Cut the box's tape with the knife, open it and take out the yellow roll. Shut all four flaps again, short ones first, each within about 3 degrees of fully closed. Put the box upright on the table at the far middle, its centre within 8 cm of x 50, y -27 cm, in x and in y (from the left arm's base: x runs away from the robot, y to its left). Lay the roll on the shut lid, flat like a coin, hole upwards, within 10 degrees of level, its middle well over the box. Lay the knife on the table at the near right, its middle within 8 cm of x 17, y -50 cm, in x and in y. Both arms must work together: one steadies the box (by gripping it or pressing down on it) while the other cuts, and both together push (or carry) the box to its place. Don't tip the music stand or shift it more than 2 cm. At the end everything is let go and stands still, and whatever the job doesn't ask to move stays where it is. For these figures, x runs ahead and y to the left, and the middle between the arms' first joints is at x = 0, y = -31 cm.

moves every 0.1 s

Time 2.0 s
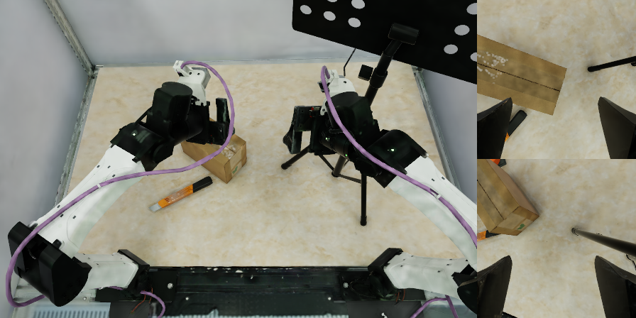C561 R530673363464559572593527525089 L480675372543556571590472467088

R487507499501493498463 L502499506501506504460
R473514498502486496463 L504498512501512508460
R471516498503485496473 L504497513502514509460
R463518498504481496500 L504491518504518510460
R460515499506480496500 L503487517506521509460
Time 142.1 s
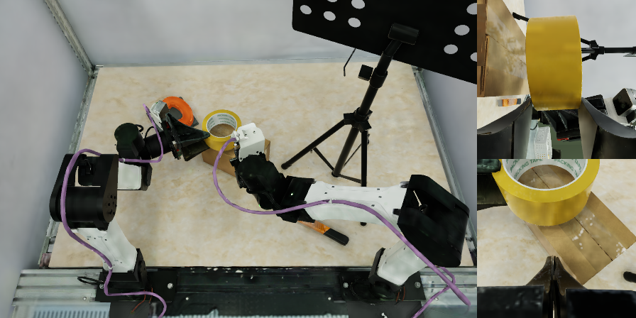C561 R493698364460537584591502542000 L473693375590500543501400499045

R519504522499499497500 L502503498499498501490
R514510518498498496500 L503504496499496501490
R513510516499497496500 L504505496499495501490
R511510513499497497500 L503504497499496501490
R507513508499497498500 L505505498499496501490
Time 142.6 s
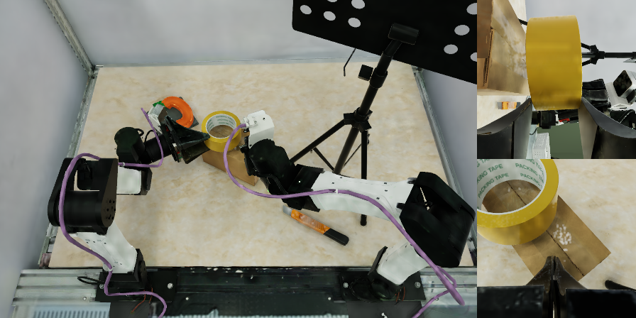C561 R498698371462538584591501541000 L473694374588501548501400500045

R503517503499497498500 L506505497500495501490
R502519501499498498500 L506506497500495501490
R503519501 L505505497500496501490
R503520502 L505503498501495502490
R503523502499499497500 L505502497502494502490
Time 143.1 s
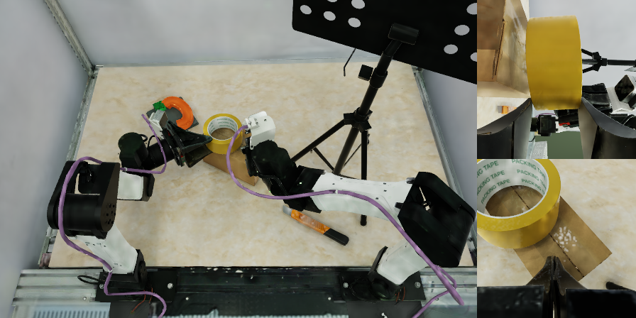C561 R498699370460537584591501542000 L474696373585503553501400503045

R502525502498499497500 L506502496502494502490
R503523502498499497500 L505503497501496501490
R503520502498499497500 L503504500501497501490
R503517502498499497500 L502502501
R503516502498499497500 L502501500
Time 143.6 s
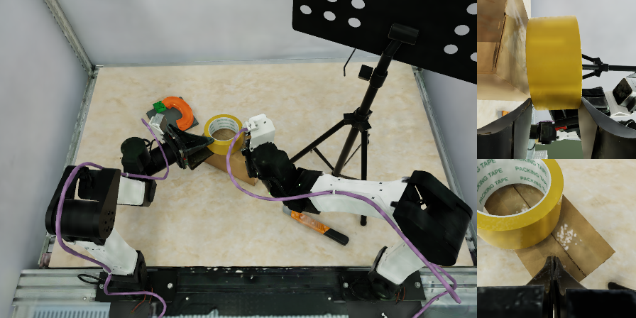C561 R498701370460537584591501542000 L475696373582503558502400504045

R503517502498499497500 L503501499
R503517502498499497500 L503501498
R503515501498499497500 L503500498
R503511501499499497500
R504511499498499497500
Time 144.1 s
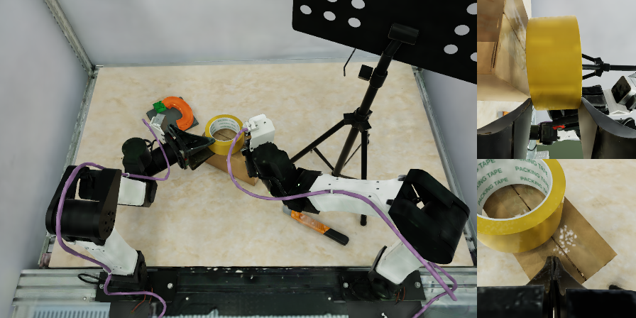C561 R498702371459536584590502543000 L476696372582503557502400502045

R504511498498500496500
R504510498498500496500
R504510497498500496500
R504510497498500496500
R504510497498500497500
R504510497498500497500
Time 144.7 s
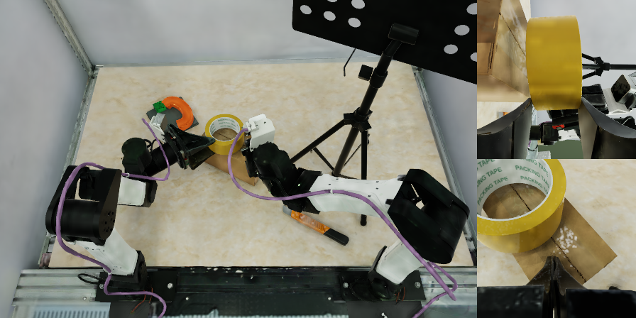C561 R498702372459535584590501544000 L476696372582503557502400501045

R504510497497500497500
R504509497497500497500
R504509497497500497500
R504509497497500497500
R503509497497500497500
R503508498498500497500
R503508498498500497500
R503507498498500497500
R503507498498500497500
R503507498498500497500
R503508498498500497500
R503507498498500497500
R503507498498500497500
R503508498498500497500
R503508498498500497500
R503507498498500497500
R503507498498500497500
R503507498498500497500 L500503500
R503508498498500497500 L500506499
R503508498498500497500 L500508499501501499490
R503507498498500497500 L500508498
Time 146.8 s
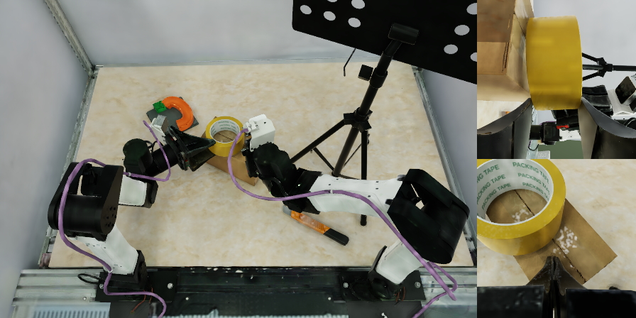C561 R498702372459535584590501544000 L476698373582503557503400502045

R503507498498500497500 L500505498503501499490
R503508498498500497500 L500505498
R503507498498500497500 L500504498
R503507498498500497500 L500503498
R503508498498500497500 L500502498498500500514
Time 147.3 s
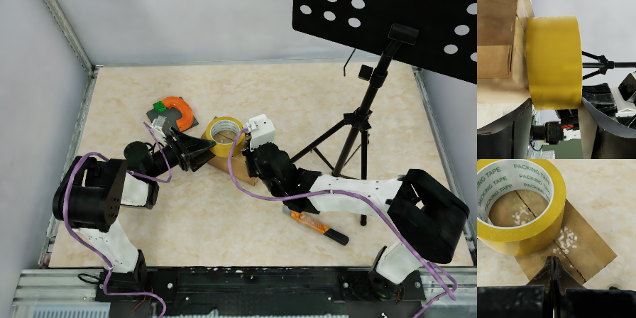C561 R498702372459535584590501544000 L476699373582501557502400499045

R503508498498500497500 L500502498498500500510
R503508498498500497500 L500502498498500500509
R503507498498500497500 L500502498
R503508498498500497500 L499502499
R503507498498500497500
